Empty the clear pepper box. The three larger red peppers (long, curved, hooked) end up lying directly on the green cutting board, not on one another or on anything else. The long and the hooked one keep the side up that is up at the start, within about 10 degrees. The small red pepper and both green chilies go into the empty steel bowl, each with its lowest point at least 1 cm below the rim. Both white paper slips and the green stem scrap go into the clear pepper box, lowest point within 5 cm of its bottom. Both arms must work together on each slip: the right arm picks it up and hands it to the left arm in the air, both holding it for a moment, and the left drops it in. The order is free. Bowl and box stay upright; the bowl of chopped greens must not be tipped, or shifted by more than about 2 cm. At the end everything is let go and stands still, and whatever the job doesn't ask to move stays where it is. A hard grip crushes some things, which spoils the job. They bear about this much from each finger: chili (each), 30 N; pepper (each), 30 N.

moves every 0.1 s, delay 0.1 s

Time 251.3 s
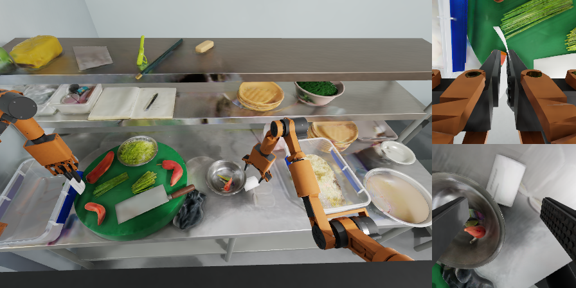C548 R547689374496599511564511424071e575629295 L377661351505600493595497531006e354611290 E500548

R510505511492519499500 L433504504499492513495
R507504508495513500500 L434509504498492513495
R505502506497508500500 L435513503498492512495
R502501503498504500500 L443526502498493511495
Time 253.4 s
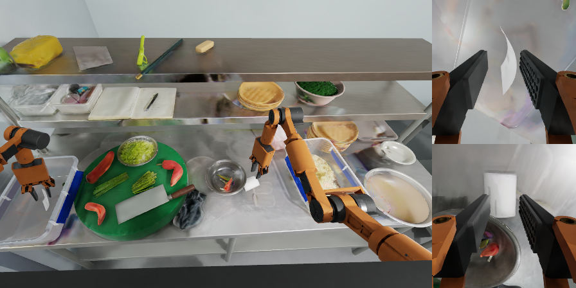C548 R550691378499600500541501409033e573619306 L329696353476596487583527548034e351611287 E500548

hold
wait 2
R498517502 L505484502
R496533504500499500500 L509467505
R497535502 L509463507
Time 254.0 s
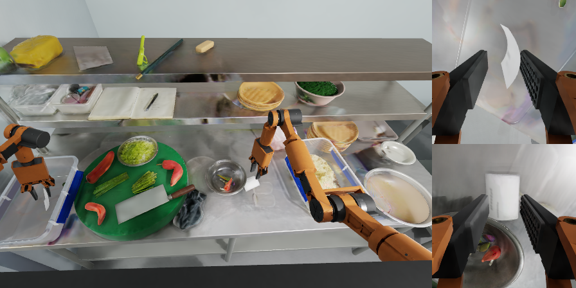C548 R550696379499600500541501409034e573619306 L331692353476596486584528547034e351610288 E500548

R499531501 L508466506
R499523501 L506476504
R500517500 L504484503
R500512500 L502493501
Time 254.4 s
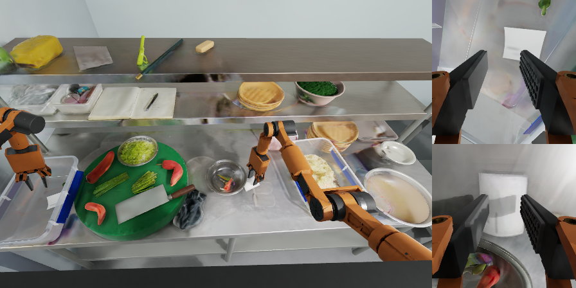C548 R549708379499600500542501409034e573618306 L333679356475596487584528547034e350606290 E500548

R500510500
R500505500
hold
hold
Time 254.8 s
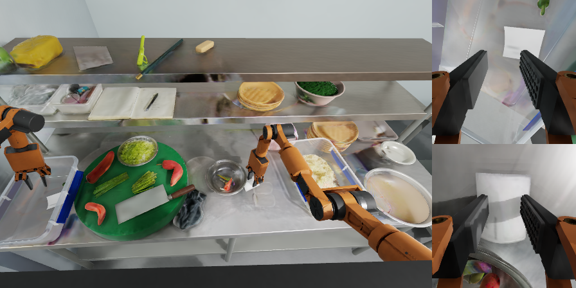C548 R549711379499600500542501409034e573618306 L334678356475596487584528547034e350606291 E500548

hold
R500500489500492500500 L503490501
R500500477500485500500 L505479503
R500503463499478500500 L512465505500500499500
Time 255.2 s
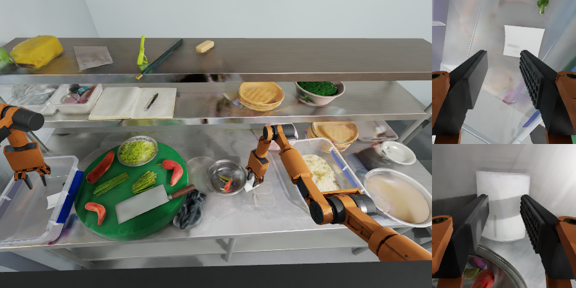C548 R549710377499600501549501413034e573622303 L335675356476596486584528547034e349605291 E500548

R500502456500473500500 L517456507501501498500
R500503453500473500500 L529451507501503496500
R501503452500473499500 L538450505501504494500
R501502453500473499500 L549458504502505491500
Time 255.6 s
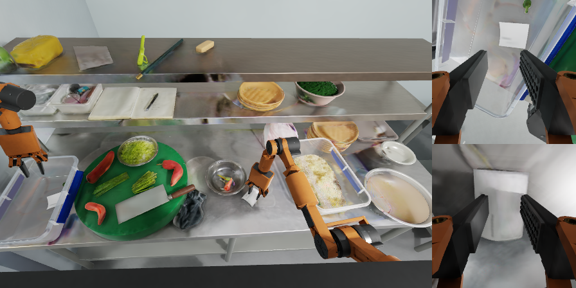C548 R548710360499600501580501440034e577635289 L343657355479597487585524547034e350600293 E500548

R501502453499472500500 L556466501502507489500
R501502454499472500500 L562477498502509487500
R501502454500473500500 L565485496502509485500e525515509
R501502459500476500500 L567491495502509485500e528519507
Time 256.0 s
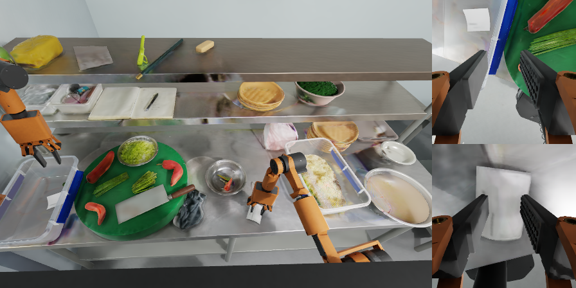C548 R549710342499600500598501478034e584643275 L367643356495600492592508538034e356600298 E500548

R502502465500479500500 L568494495502509485500
R502501476500486500500 L568495494502510484500
R501501483499491499500 L567495494502510484500
R500497492500495499500 L567495493502510484500
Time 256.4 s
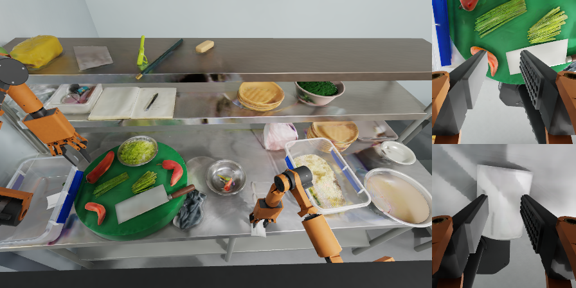C548 R550711329499600500600501506034e590647266 L398640354519598495596482523034e369608301 E500548

R500494498 L567495493502509484500
R500496500 L567495494502509485500
L568495494502510485500
L568494493502510484500
